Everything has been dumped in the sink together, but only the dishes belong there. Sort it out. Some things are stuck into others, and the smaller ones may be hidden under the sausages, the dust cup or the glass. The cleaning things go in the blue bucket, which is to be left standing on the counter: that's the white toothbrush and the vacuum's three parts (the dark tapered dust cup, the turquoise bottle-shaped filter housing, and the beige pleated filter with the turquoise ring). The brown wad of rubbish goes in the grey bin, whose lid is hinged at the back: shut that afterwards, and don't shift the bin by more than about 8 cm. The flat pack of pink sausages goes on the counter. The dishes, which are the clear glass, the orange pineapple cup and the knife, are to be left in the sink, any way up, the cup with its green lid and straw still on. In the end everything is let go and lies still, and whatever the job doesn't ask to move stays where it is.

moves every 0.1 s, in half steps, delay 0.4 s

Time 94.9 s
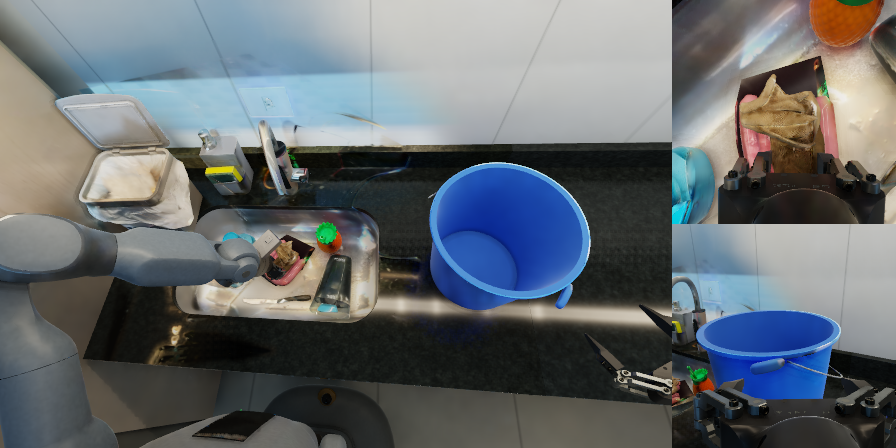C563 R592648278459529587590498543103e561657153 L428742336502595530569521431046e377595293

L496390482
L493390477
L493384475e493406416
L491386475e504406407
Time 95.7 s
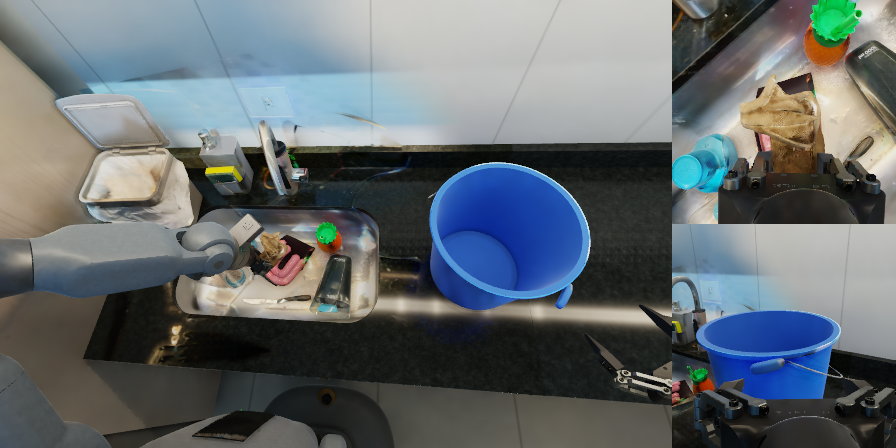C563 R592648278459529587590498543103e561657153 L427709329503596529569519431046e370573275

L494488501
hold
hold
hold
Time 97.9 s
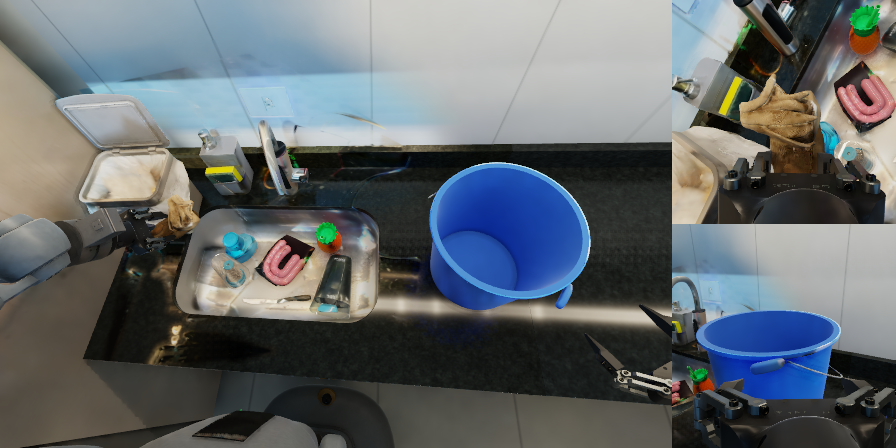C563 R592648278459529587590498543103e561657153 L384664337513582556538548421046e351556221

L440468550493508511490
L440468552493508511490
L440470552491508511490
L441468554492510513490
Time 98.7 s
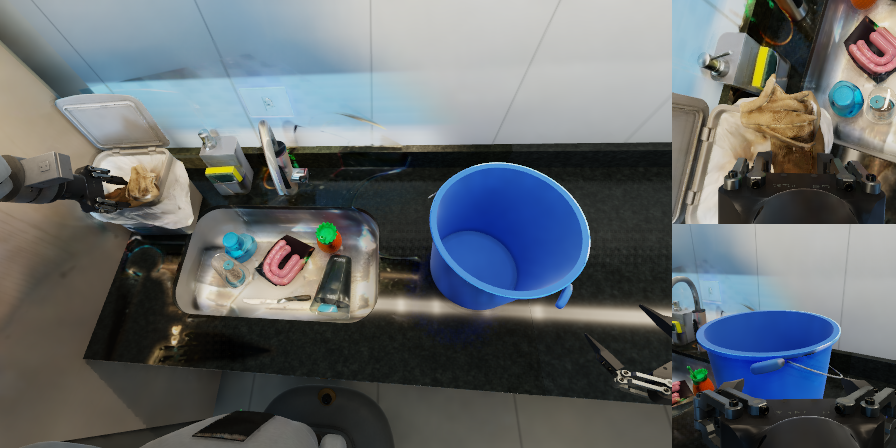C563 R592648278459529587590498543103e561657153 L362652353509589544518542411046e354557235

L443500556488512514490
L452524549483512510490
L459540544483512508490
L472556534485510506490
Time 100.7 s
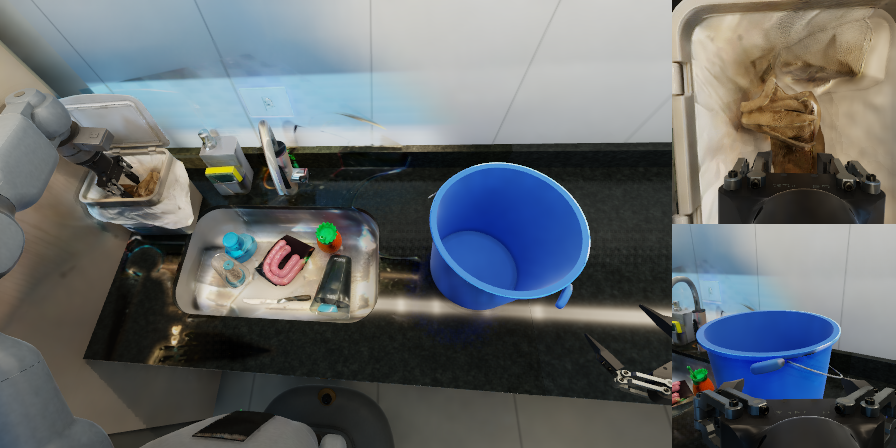C563 R592648278459529587590498543103e561657153 L340684374499600507493507400046e364588285

L500508502498498500517
L501504504500500500517
L503498504502500500515
L503500504502500500505
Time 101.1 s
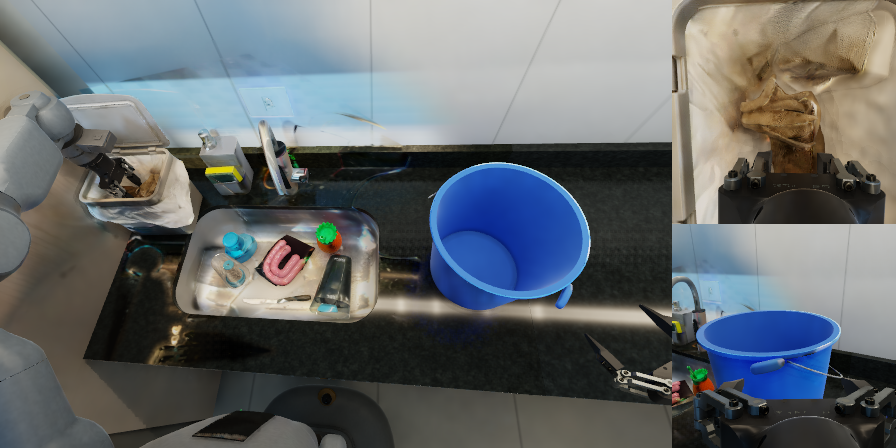C563 R592648278459529587590498543103e561657153 L340686373499600505494505400046e364590286

hold
hold
hold
hold
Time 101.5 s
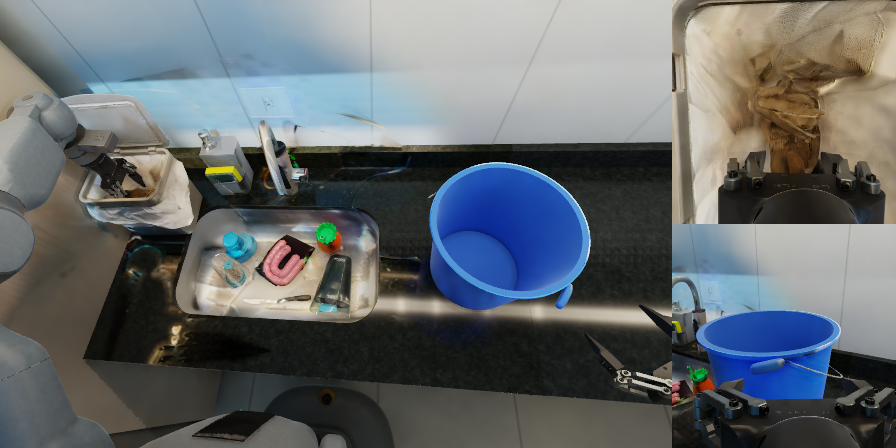C563 R592648278459529587590498543103e561657153 L340687374499600505494505400061e364591287

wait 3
L504456501506498499500
L511412505514496498500
L513380510522494499500
L517380504522492499500
L520384499522490501474
L524384501524488501474e526426434
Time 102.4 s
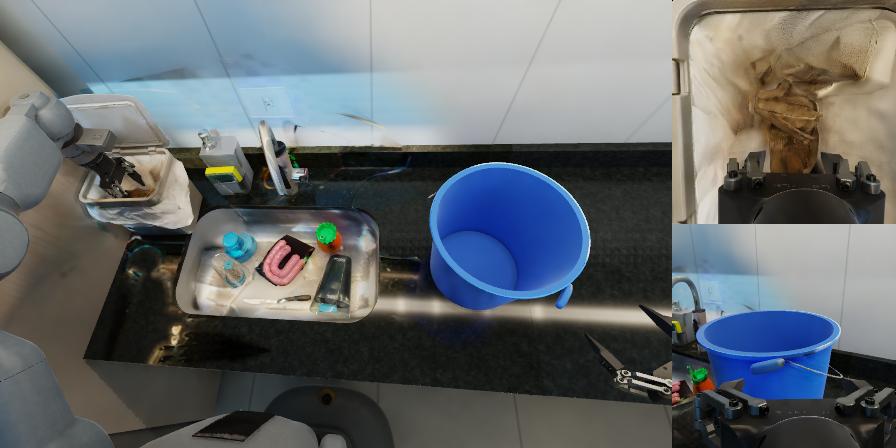C563 R592648278459529587590498543103e561657153 L341682374500600508496508400061e365587284

L528384500524486501482e531428429
L526386499527482503495
L529386502529482502500
L531386504529484502500
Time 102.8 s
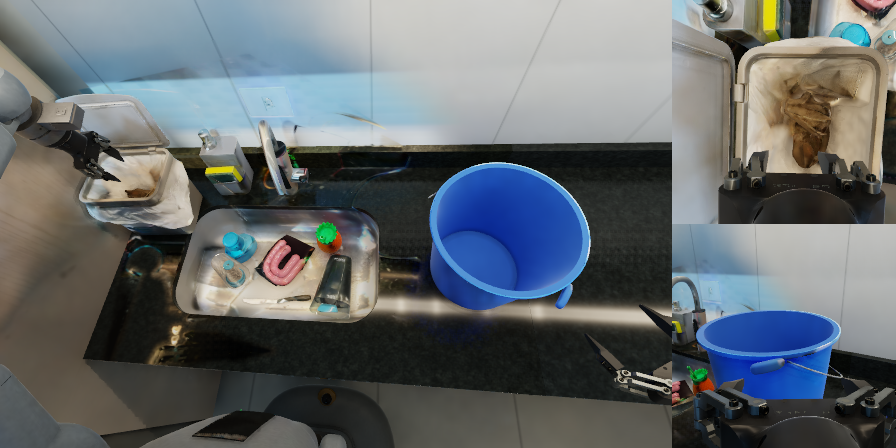C563 R592648278459529587590498543103e561657153 L344657376498597525502525403048e366572272

L524398529529490502500
L519410552529498502500
L512436563524502501500e486504504
L508450563520504501500e480512515
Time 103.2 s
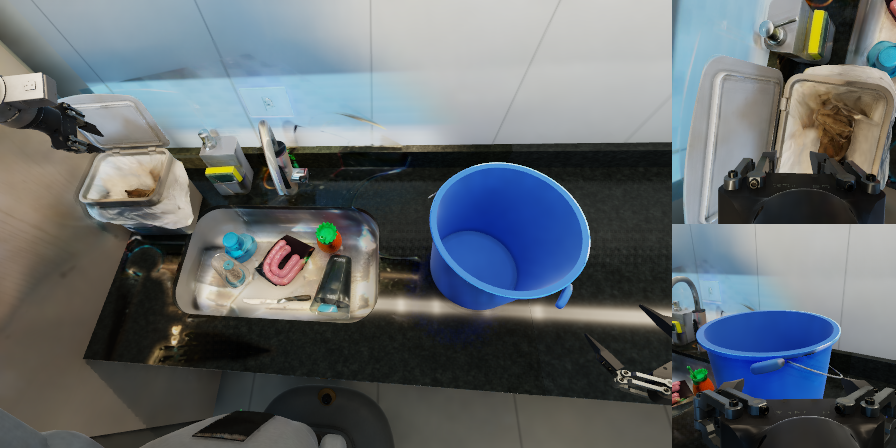C563 R592648278459529587590498543103e561657153 L350633377492590543513544411037e372559258

L504492558516506502500
L503524552512506502500
L501556524506504499500
L500572502
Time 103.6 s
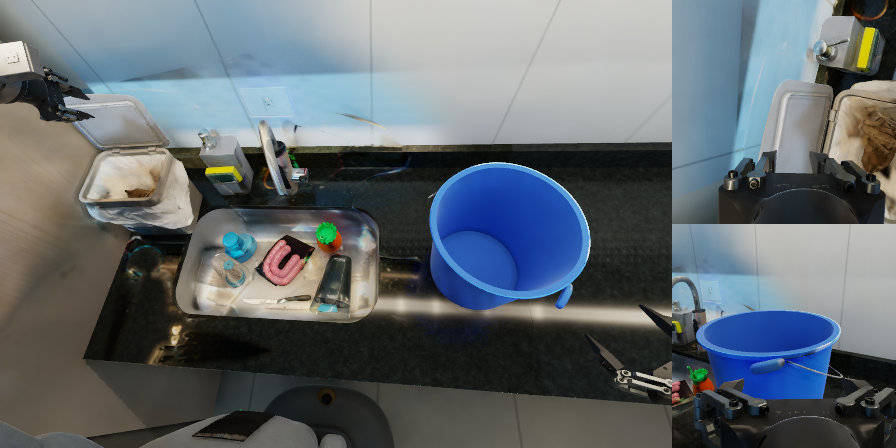C563 R592648278459529587590498543103e561657153 L353617387490580559514560421037e374557254

L499552464504496499500
L497524434508490501500
L500514419508490501500e479468414
L502522423510492503500e475476415
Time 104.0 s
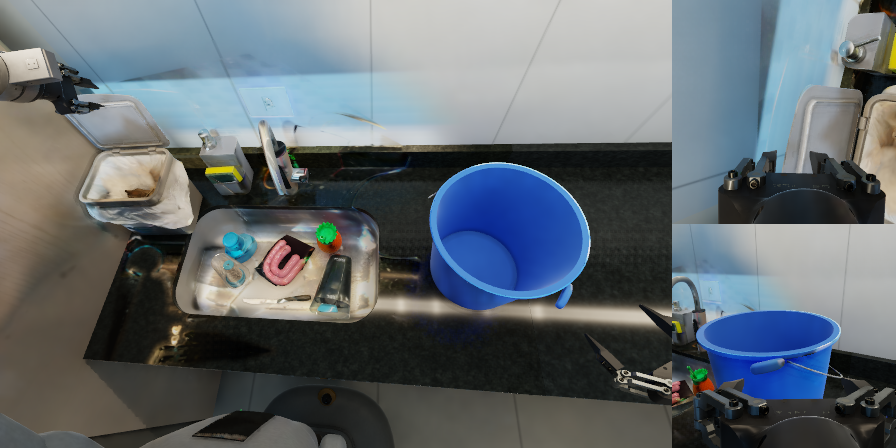C563 R592648278459529587590498543103e561657153 L354622396491574566511567427037e371558256

L502528425514492502500
L502540425512492502500
L503546427510490503500
L503552433510492503500
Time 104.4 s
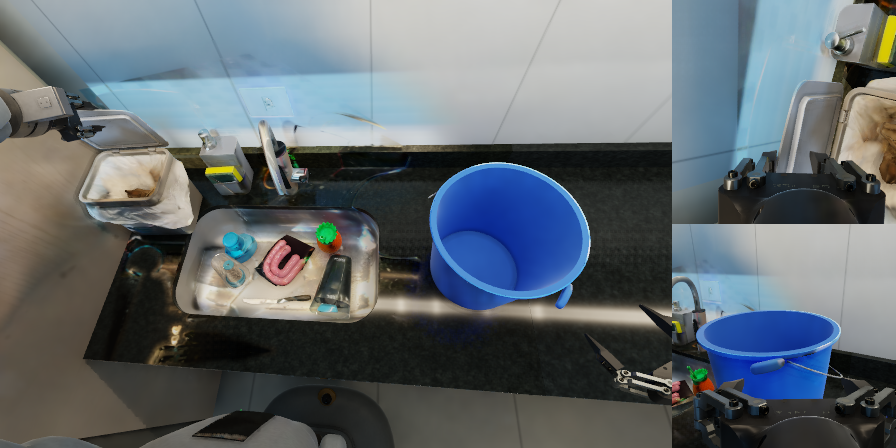C563 R592648278459529587590498543103e561657153 L352626385485569571514573433037e369554244

L504554437510494503500e474502459
L500562439508494501500e474504471
L503562445510494501500
L501566449508496501500
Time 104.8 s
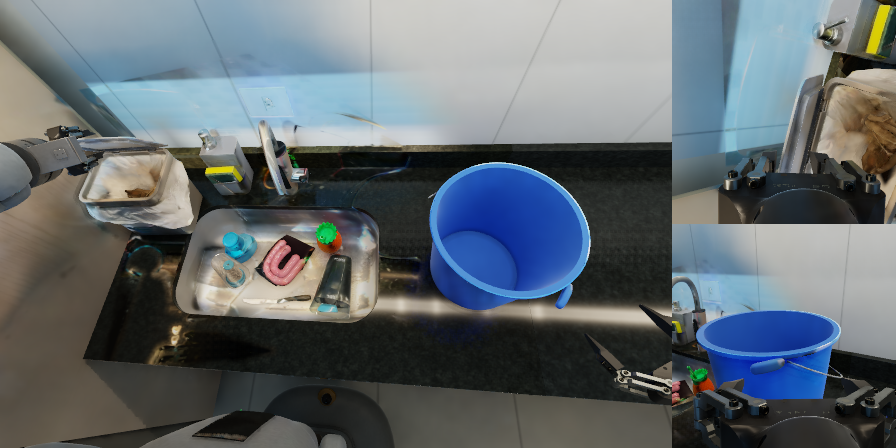C563 R592648278459529587590498543103e561657153 L352631372478560577516580443037e366551231

L504570451506500501500
L500558458506500501500e499502504
L501550460e507498505
L502530457
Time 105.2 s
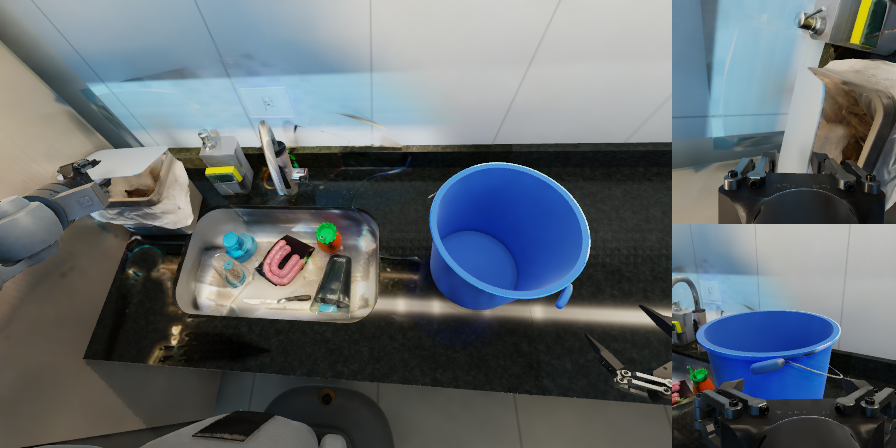C563 R592648278459529587590498543103e561657153 L351642361473552581517586451037e362551226

L506514453
L510492456496500499500
L511484460494500497500
L508478471
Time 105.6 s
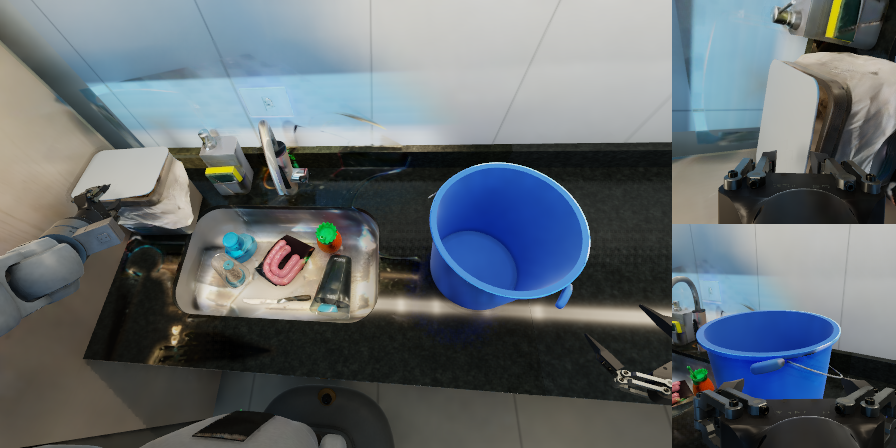C563 R592648278459529587590498543103e561657153 L351652353473548583516588454037e361552225

L507486475496500499500
L507492479
L504488485498500498500
L504492485
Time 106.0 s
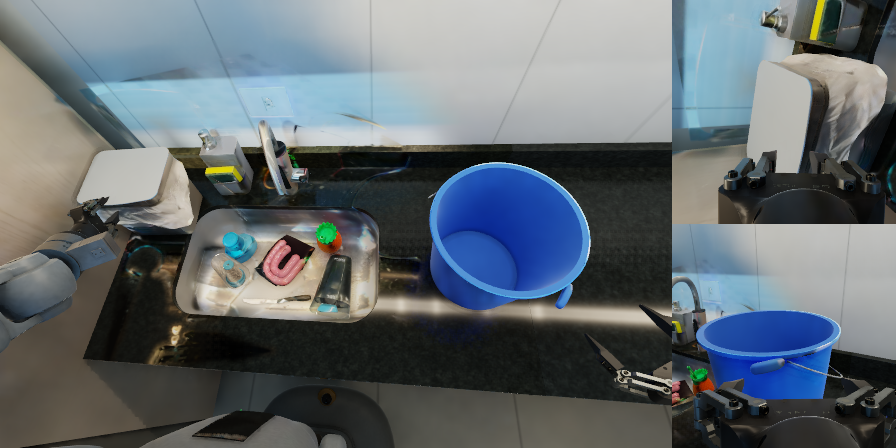C563 R592648278459529587590498543103e561657153 L353650345473551582516586452037e362551217

L502492488
L504494487498498498500
L505494489
L505492493498500498500
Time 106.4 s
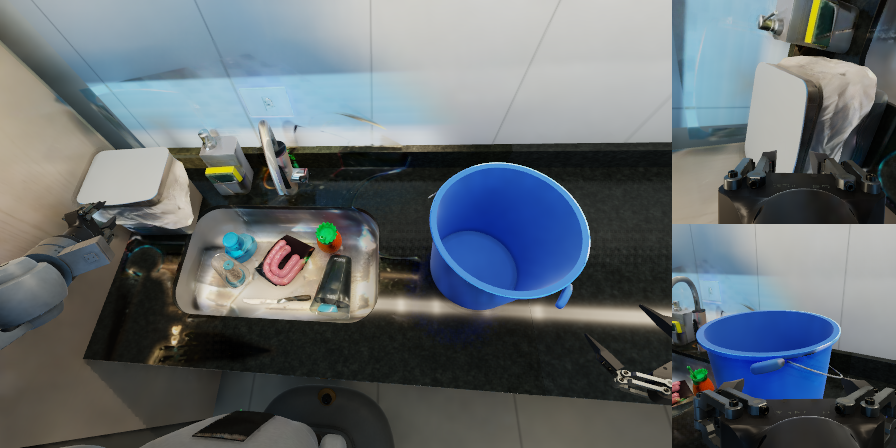C563 R592648278459529587590498543103e561657153 L354648341474553581517585450037e364550211

L501496494
L500496500
hold
hold
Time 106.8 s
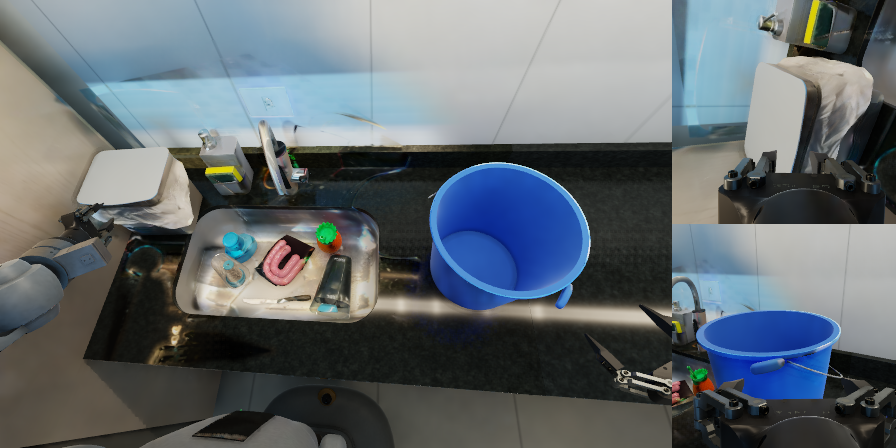C563 R592648278459529587590498543103e561657153 L355647339474554580518584449037e365550208

hold
R480488499499496496460
R461476497497492494460
R443468497497488490466e500454482
R437468498496486488485e501442478
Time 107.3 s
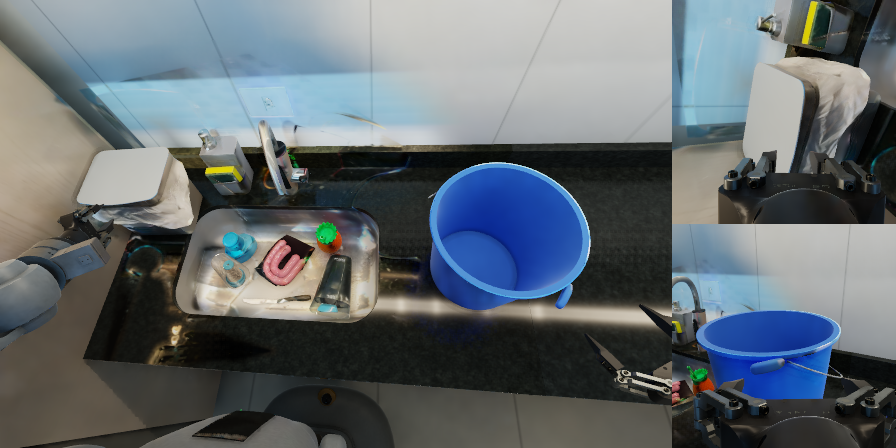C563 R592648278459529587590498543103e561657153 L355647338474555579518583448037e365550207

R431476497494484489495
R429476497494484489500
R429478497494484489500e498456486
R427480497496484488500e496448482
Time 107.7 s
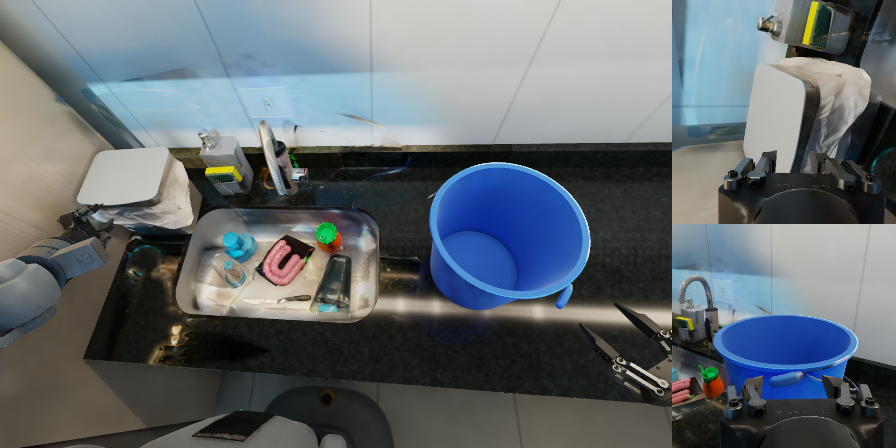C563 R585643278456532584588495548063e561653151 L355647338474555579518584448037e365550207

R429490495494486489500
R427492494496486488500
R425494496496484488500e494462489
R425498496494484489500e492452487
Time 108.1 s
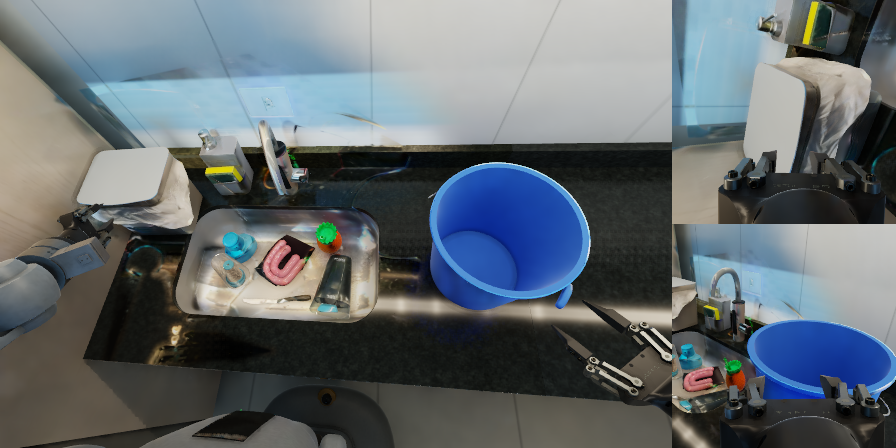C563 R570637277450538577581490558060e561645149 L355647338474555579518584448037e365550207

R427506495494486489500
R427506494496486488500
R427508494494486489500e493468493
R425510496494486489500e493458493
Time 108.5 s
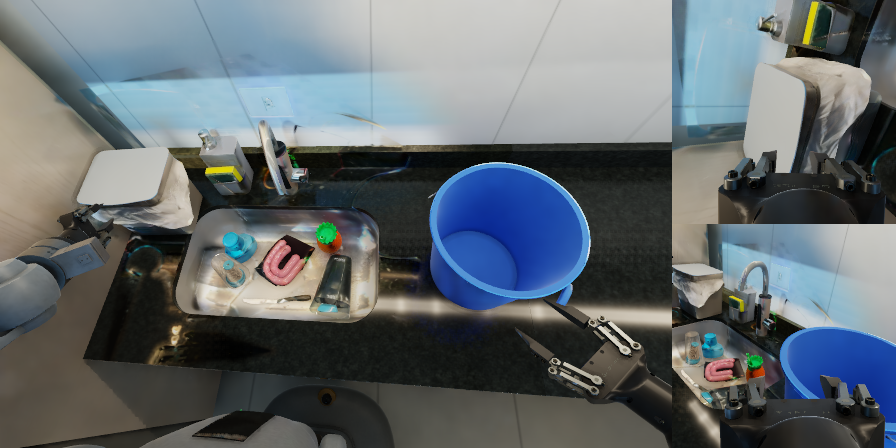C563 R555635276445544571573485566060e560639147 L355647338474555579518584448037e365550207

R427514495494486489500
R427514494497486490500
R425512496497486490500
R429512495497486490500e509482511
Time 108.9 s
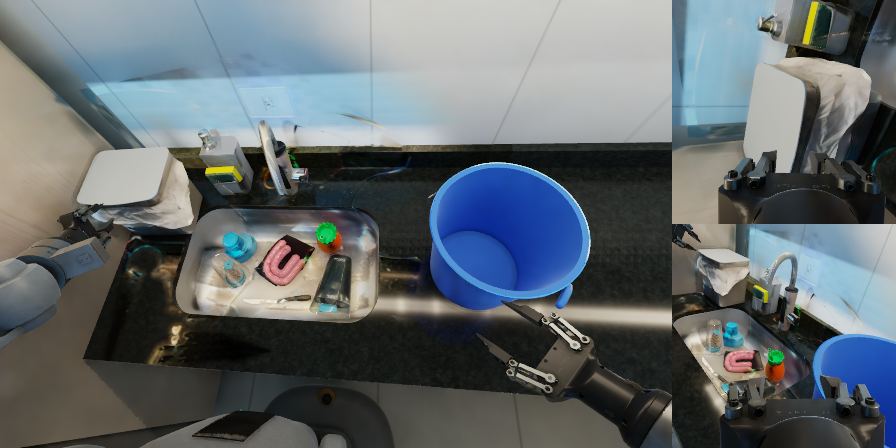C563 R541636276442551564565482574060e559633146 L355647338474555579518584448037e365550207

R453508496497490492500e505482507
R463508497497492494500
R464506499497492494500
R464506499497492496500
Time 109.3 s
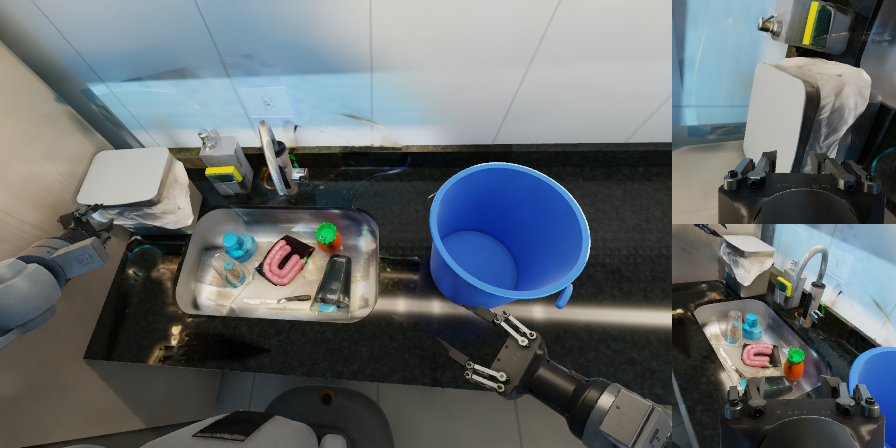C563 R526639275440557557557480580060e560630147 L355647338474555579518584448037e365550207

R471504498499494496500
R478504499
R482502498500496498500
R484502498
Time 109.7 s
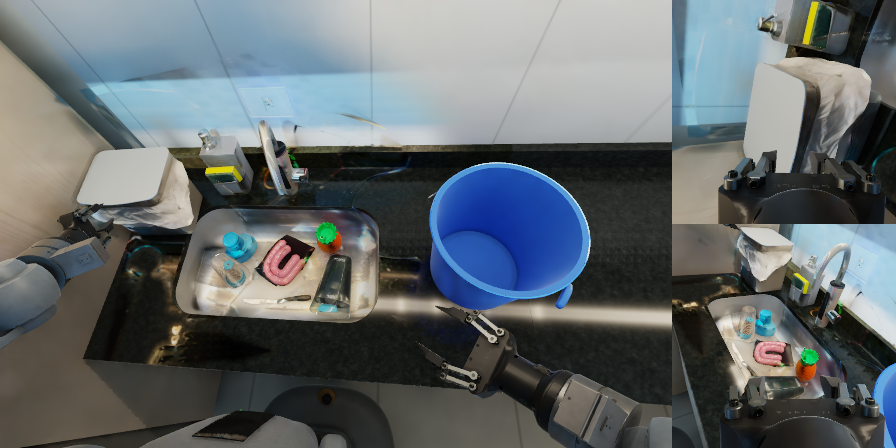C563 R519640274440560552551479583060e562628148 L355647338474555579518584448037e365550207

R484502498498496498500
R484502500
R484502500499498496500
R488502500
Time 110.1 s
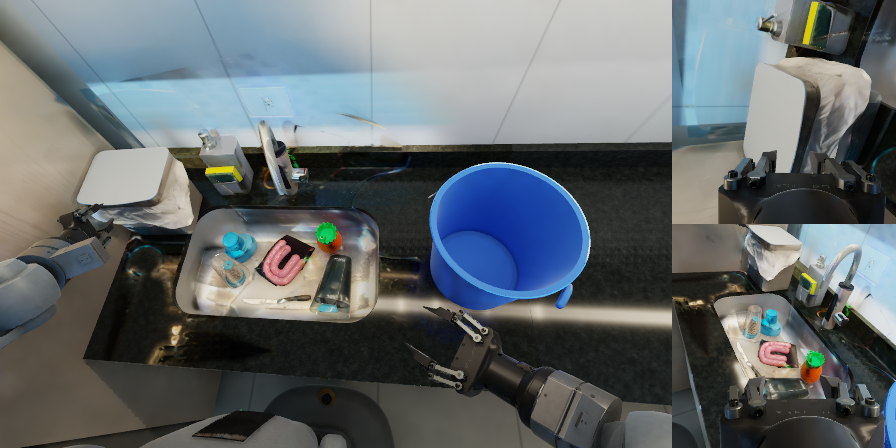C563 R515641274439561551549478585060e563628150 L355647338474555579518584448037e365550207

R492502499
hold
hold
hold
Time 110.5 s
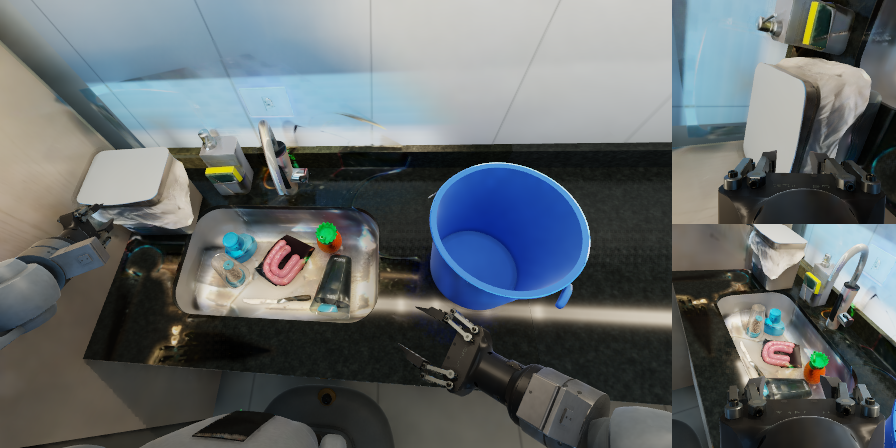C563 R512641274440563550547478585060e564628151 L355647338474555579518584448037e365550207

R498502502498498500500e505500505
R497504508500496502500e514502516
R496506519500494502500e522506527
R492508531500492502500e534508544
R487512542502488502500e542512561
R480516549502486502500e546514575
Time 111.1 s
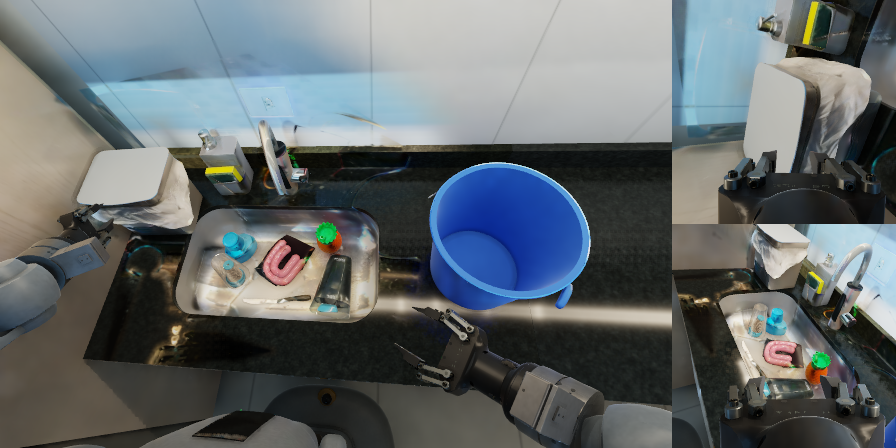C563 R511641274439563549546478586060e565628153 L355647338474555579518584448037e365550207

R471520558500484502500e550512590
R462528565500482500500e548510605
R455536570500480498500e546508617
R443540572499478496500e537504630
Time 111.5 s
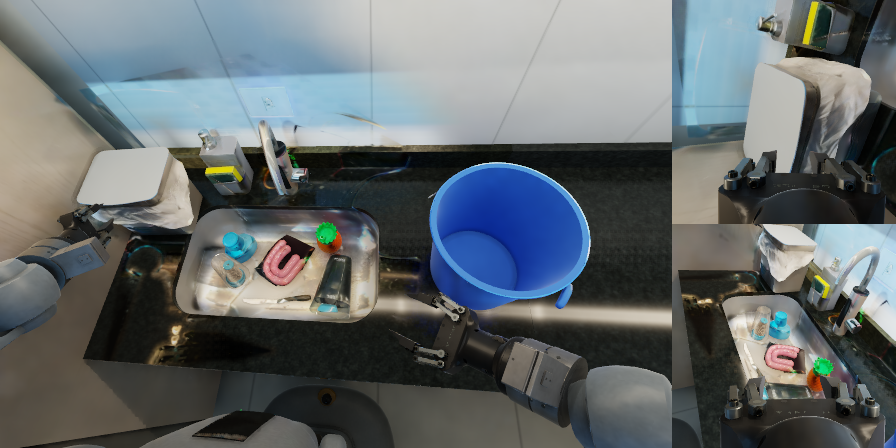C563 R508644281436562545540478589060e572629163 L355647338474555579518584448037e365550207

R431548574499478494500e529500641
R419556571499476490500e518492651
R408562567498474484500e503484661
R401570563500472482500e487478665
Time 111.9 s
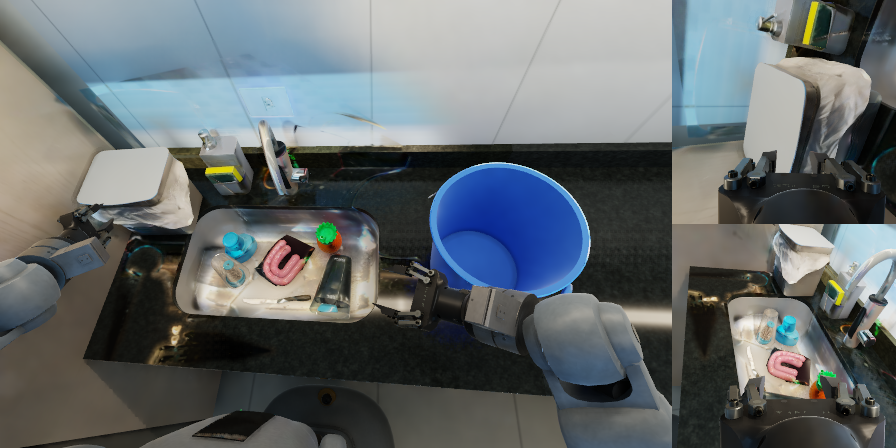C563 R500650295431563536528477593060e581631185 L355647338474555579518584448037e365550207

R398580556501472478500e471472663
R398584550505472473500e454464657
R397586544506470471500e437458653
R404590537508470467500e422454643
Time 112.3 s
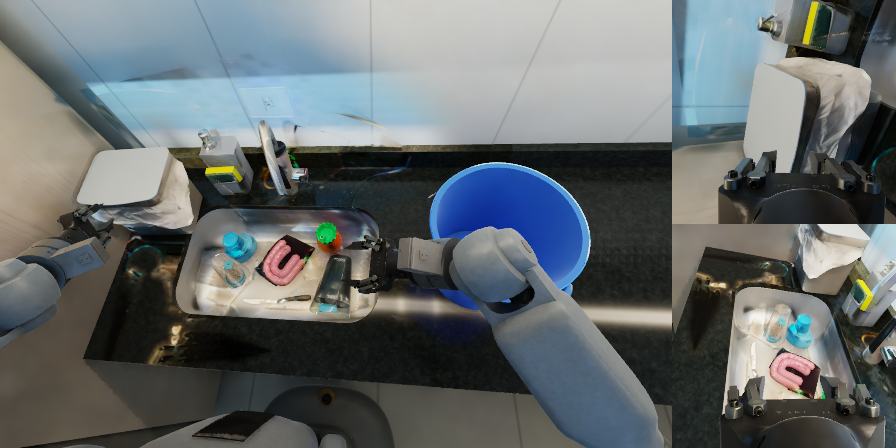C563 R482662309432569523509476597060e584629216 L355647338474555579518584448037e365550207

R413592532511470464500e408450631
R421590529513470464500e398448616
R431586527516472466500e390448601
R441580528520472465500e386450586
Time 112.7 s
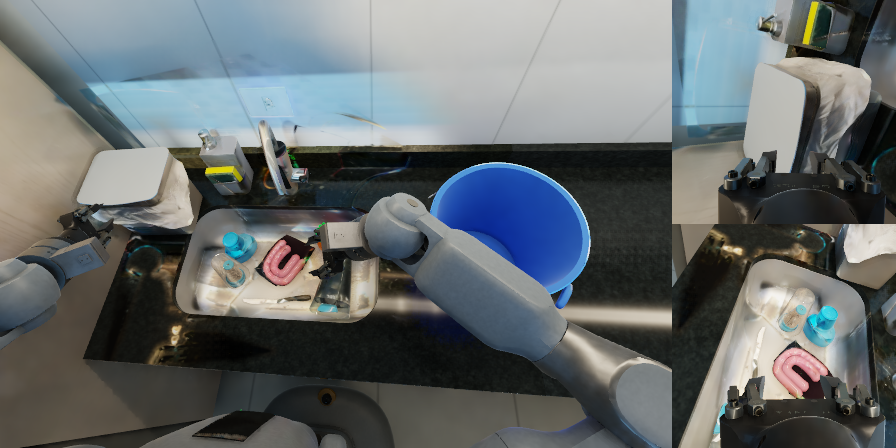C563 R461680319443581513483473595060e573622248 L355647338474555579518584448037e365550207

R451574525522472465500e384452572
R459566526520472467500e385456558
R469558526520474469500e391462545
R476548529520478471500e399468533
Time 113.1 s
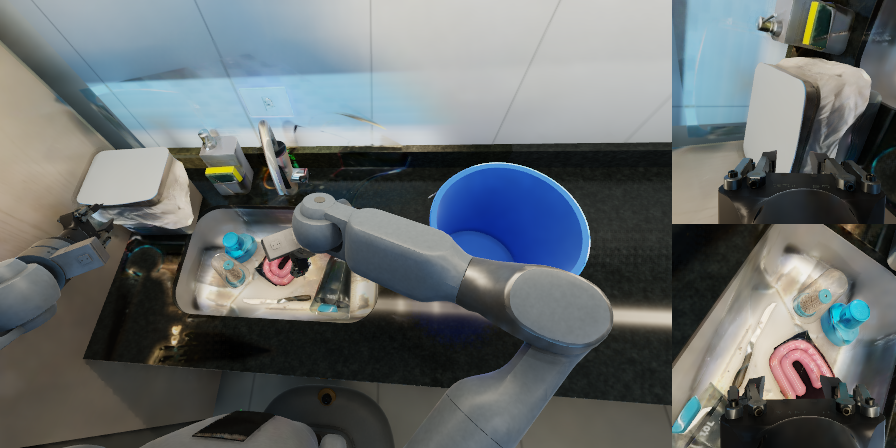C563 R444699324463592512456471585060e552611272 L355647338474555579518584448037e365550207

R479538525519480475500e408472524
R483528526516482480500e421476514
R491520523514486482500e437482510
R492514519510490487500e454488506
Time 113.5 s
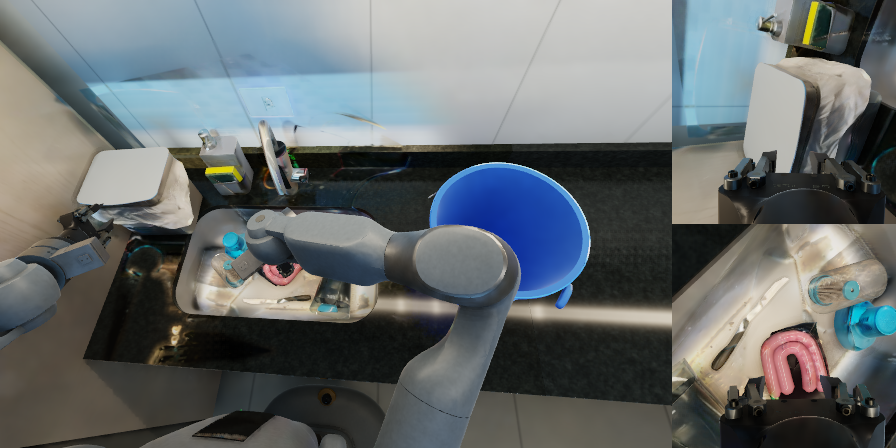C563 R436712329481596521434472570060e530603283 L355647338474555579518584448037e365550207

R495508511505494493500e474492501
R501502508e492494499
R503500506
hold
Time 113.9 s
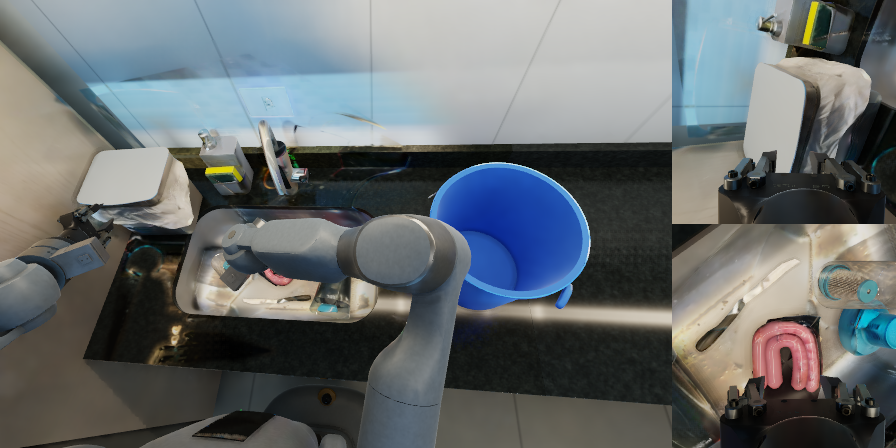C563 R432717333492595529423475559060e515599287 L355647338474555579518584448037e365550207

hold
hold
hold
hold
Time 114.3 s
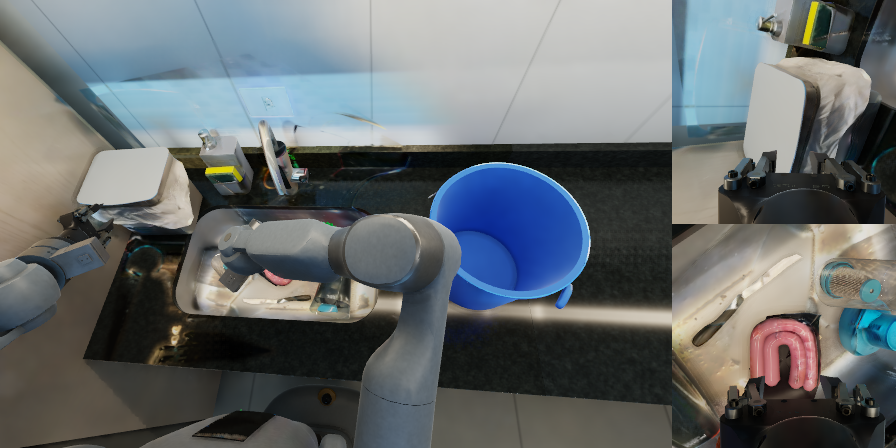C563 R432718334493595531421476557060e512599287 L355647338474555579518584448037e365550207

R491516511
R483534524502502498500
R480550533499504496500
R479556539499506496500e473570526
R481560541e483582524
R480564531
R487564526
R495564525
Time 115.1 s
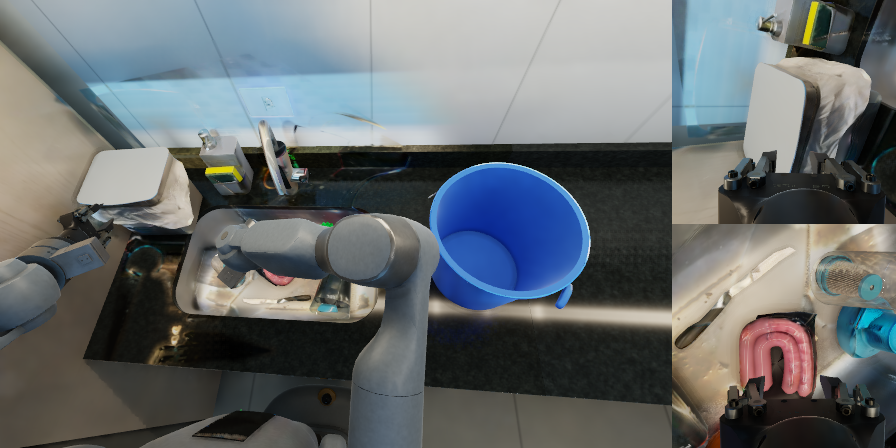C563 R428725339495595531422477558060e506604290 L355647338474555579518584448037e365550207

R499560520e501576510
R496552515e505576505
R497530504498504500460
R502510502498504500460
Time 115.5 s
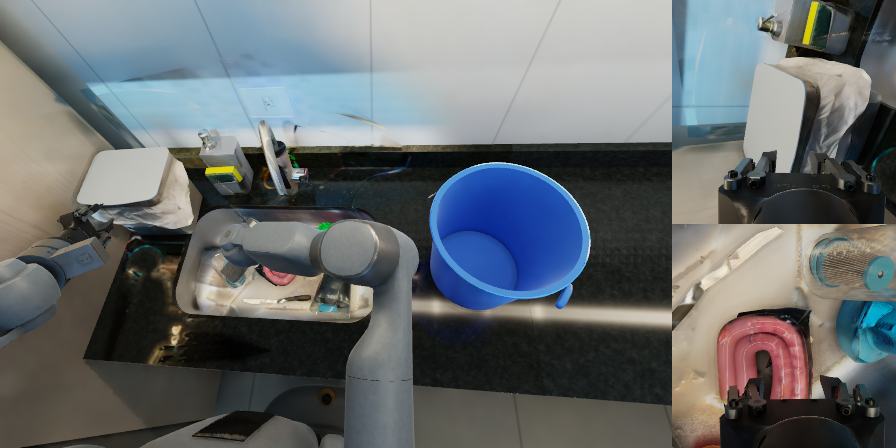C563 R425737346496595531422477559060e502618294 L355647338474555579518584448037e365550207

R506508497498502500460
R505510495498500500460
R505510493498500498461
R505510493498500498461
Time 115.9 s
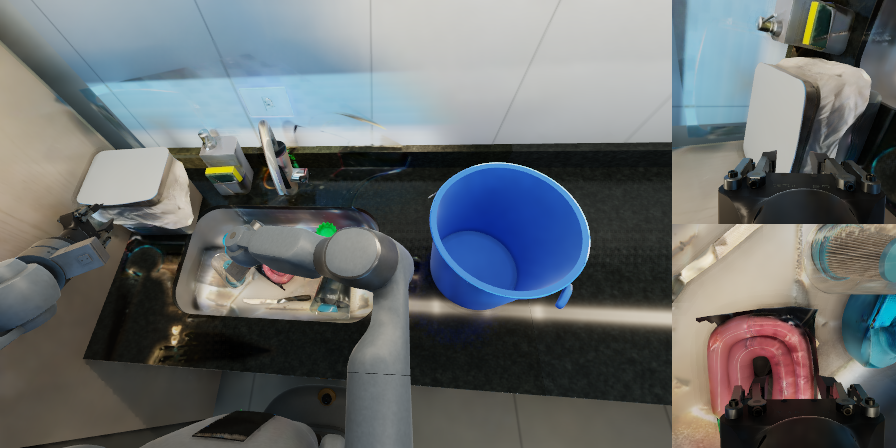C563 R424744349496595532423477559046e502628295 L355647338474555579518584448037e365550207

R505510495498500498461
R505486491
R504462487
R504424483
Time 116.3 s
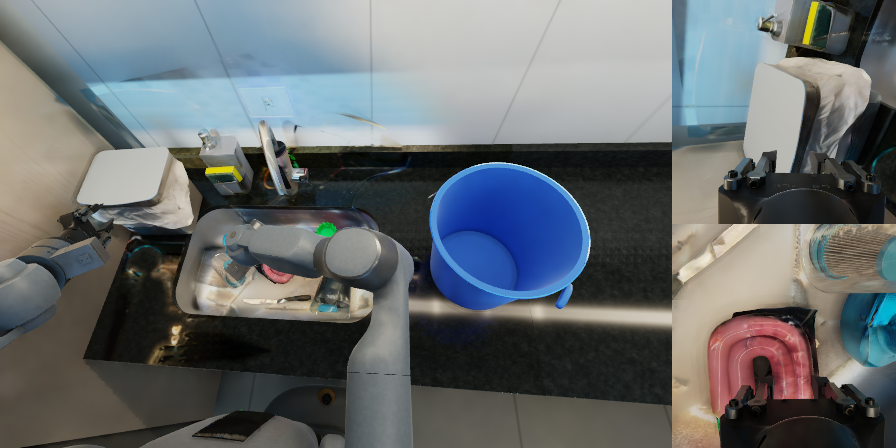C563 R424744349496595532423477559039e502628295 L355647338474555579518584448037e365550207

R496394488e539458493
R495380480e543454490
R494380469
R496376466
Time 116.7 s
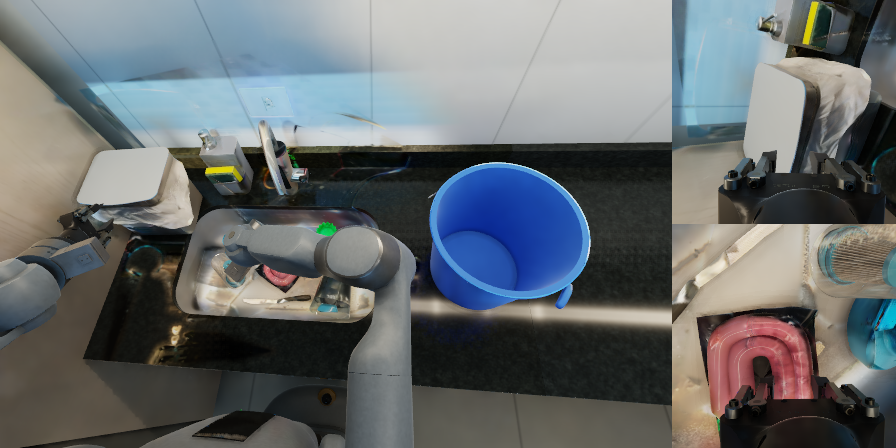C563 R426741346498596529422480560039e504625294 L355647338474555579518584448037e365550207

R496376468
R496390472
R497402476
R498434486
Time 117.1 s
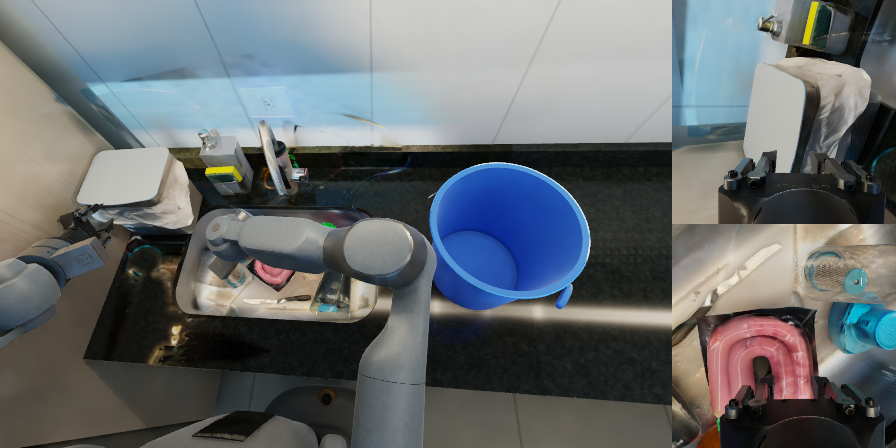C563 R426719340498596529423480560038e510615292 L355647338474555579518584448037e365550207

R497458496
R498480500
R498486502
R499490504
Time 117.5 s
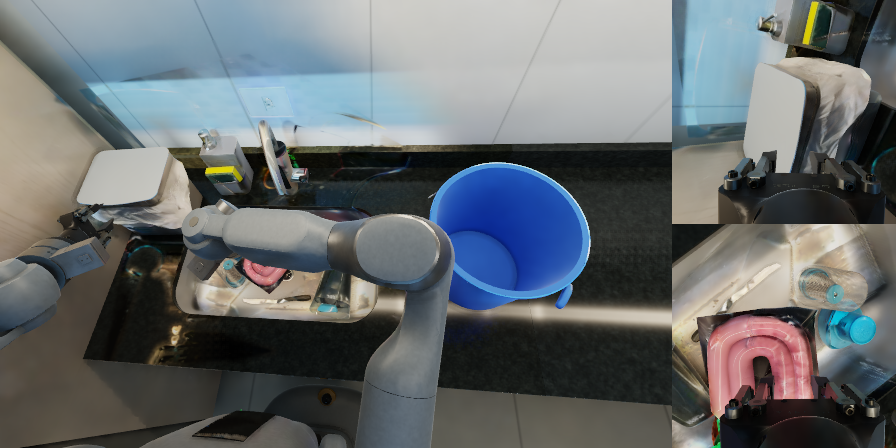C563 R426700334497595530422479559038e514603289 L355647338474555579518584448037e365550207

R499490504
R497490504
R497490504
R499492504
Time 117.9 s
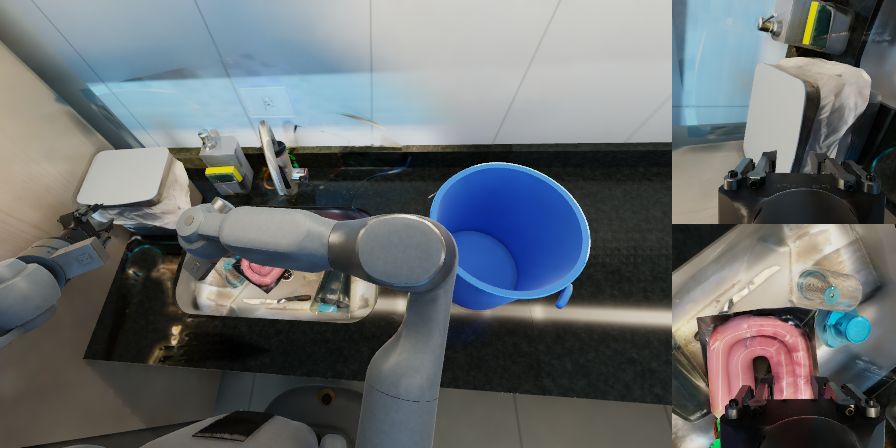C563 R426697333497595530422479559038e515601288 L355647338474555579518584448037e365550207

R501496504
R500498502
hold
hold
R519496487500502500490
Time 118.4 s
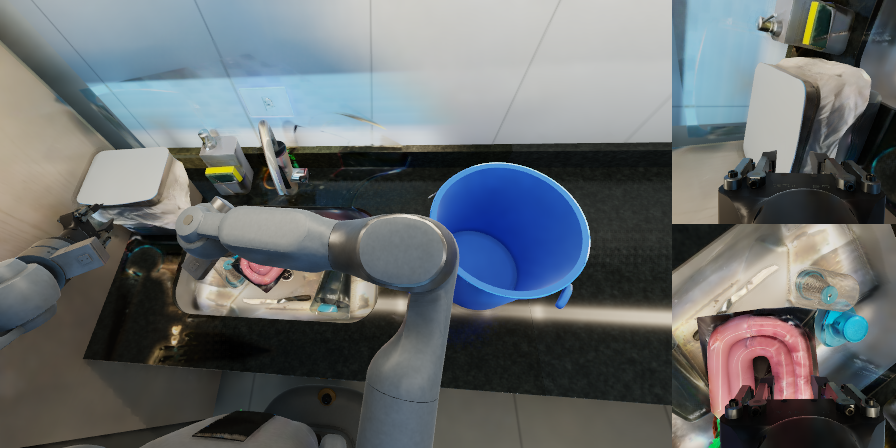C563 R426696334497595530422479559038e515601288 L355647338474555579518584448037e365550207

R537494475498506500490
R551494461494506501490
R555496455494506501490
R559496454494506501490
R559496454494506499490
R561498456494506499490e548476467
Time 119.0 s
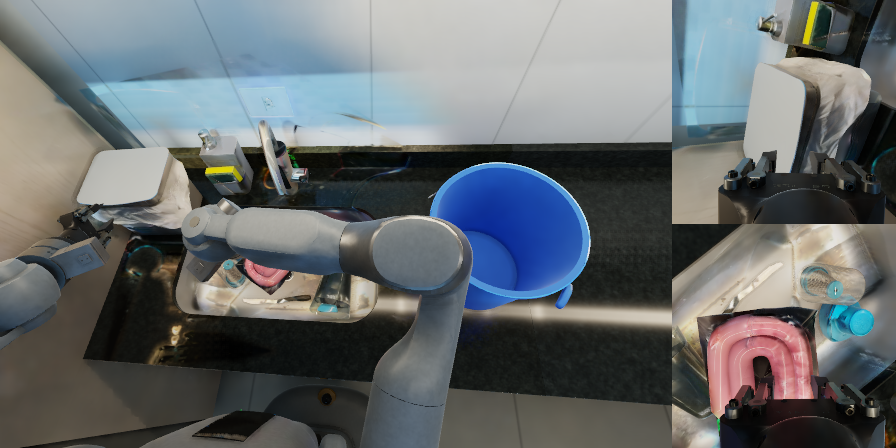C563 R431695331497595530424479562038e520600286 L355647338474555579518584448037e365550207

R559500456494506501490e548474463
R563502459494506499490
R565502459494506499490
R565504459492508499490
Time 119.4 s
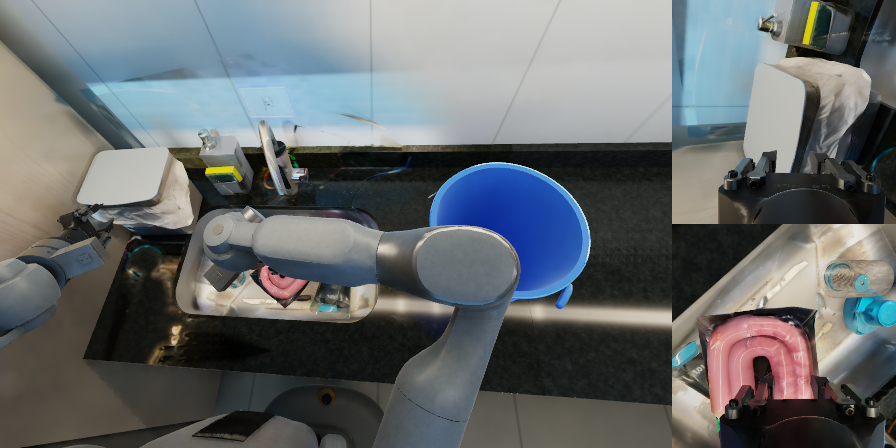C563 R443694323498597526428481567038e531599281 L355647338474555579518584448037e365550207

R565506459492508499490e545484458
R564506461494508499490e542480454
R566506463494506499490
R566508465492508499490
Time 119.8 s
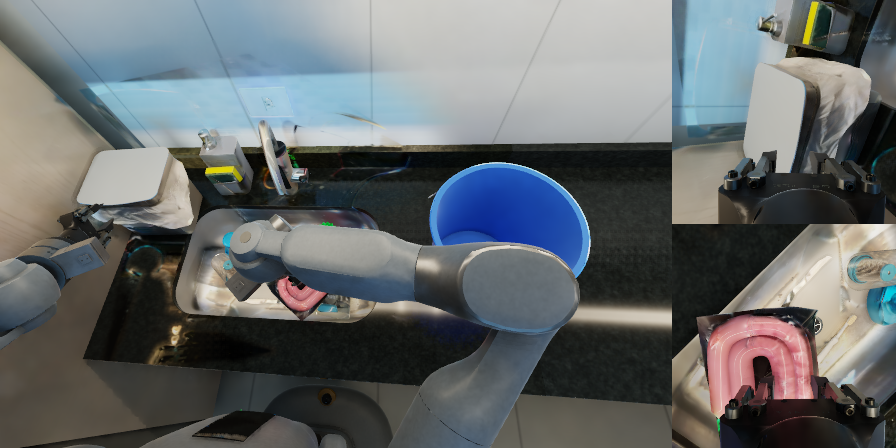C563 R456693315499597522431483571038e542595273 L355647338474555579518584448037e365550207

R568510465492508499490
R564510465494508499490e538488451
R566512465492508497490e534486449
R568512467492508497490
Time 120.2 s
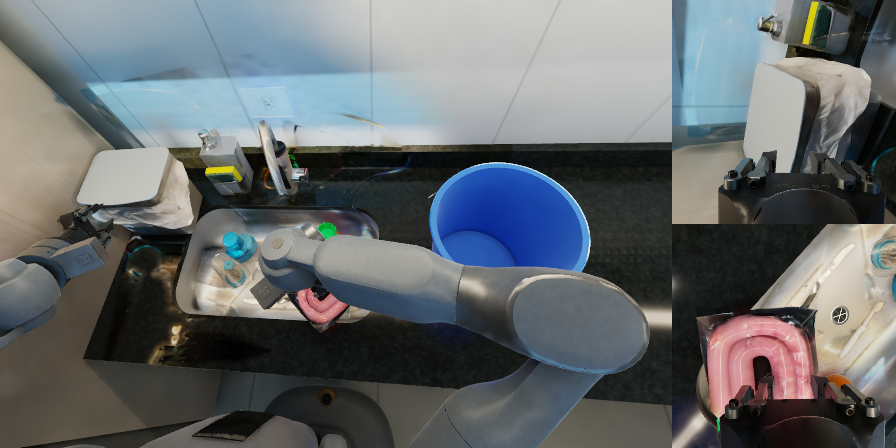C563 R469694309501598518436487576038e552593264 L355647338474555579518584448037e365550207

R567514469494508499490
R566514467492508499490
R566512467492508499490e533500445
R565512469492508499490e529498444
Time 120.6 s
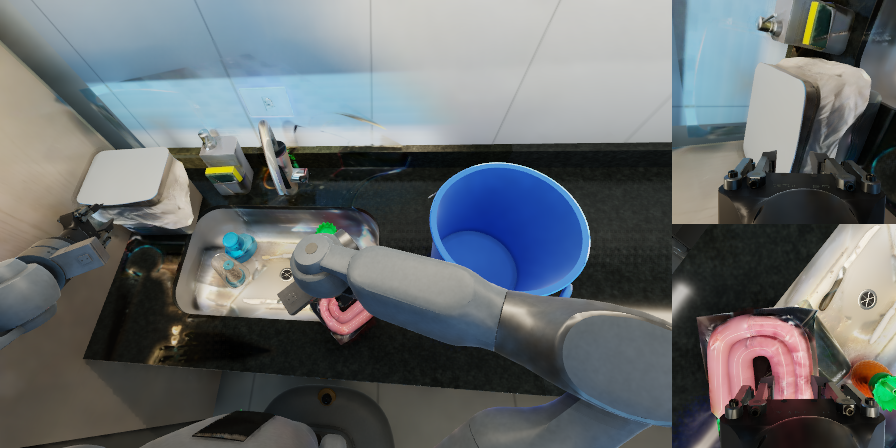C563 R483696303503599513441491580038e560593254 L355647338474555579518584448037e365550207

R563516470494508499490
R565524469494508499490
R554532469494506501490
R541534474494504501490e516508468
